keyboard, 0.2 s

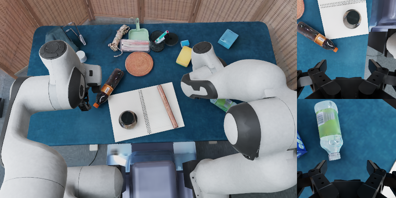R 277 1030 387, 24 95 -17, -74 6 -67, 79. L -235 817 286, 2 100 -4, 8 -4 -100, 85. Camera 1126, 0 95 32, 100 0 0

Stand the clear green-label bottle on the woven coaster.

R> d21 r1 s1 k2 q2 l1 x1
